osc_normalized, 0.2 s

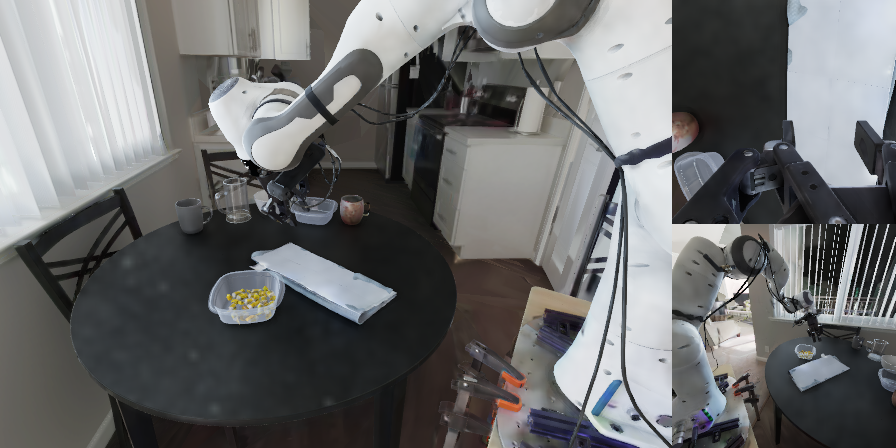R 655 -11 214, -6 -50 -86, 9 86 -50, 48. Camera 142 583 545, 51 -75 -41, -82 -57 1

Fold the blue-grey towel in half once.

[-0.002, 0.000, -0.001, 0.000, 0.000, 0.000, -0.09]
